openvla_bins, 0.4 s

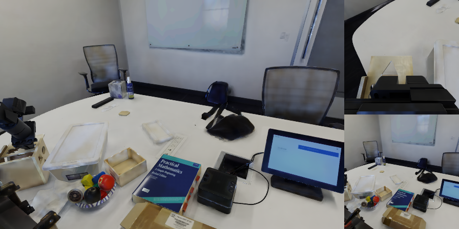R -599 149 770, -24 44 87, 92 -18 34, 0. Camera 587, -2 -89 -46

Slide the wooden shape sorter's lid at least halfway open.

128 124 127 130 127 129 0
